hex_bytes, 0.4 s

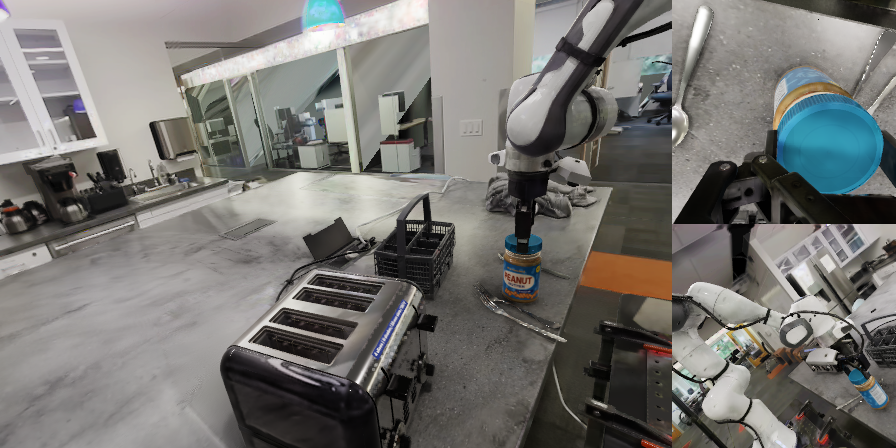R 367 366 693, -1 100 -2, -51 -2 -86, 72. Camera 502, -5 35 93, 99 14 0

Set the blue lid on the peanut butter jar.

7FB800899800800800A54
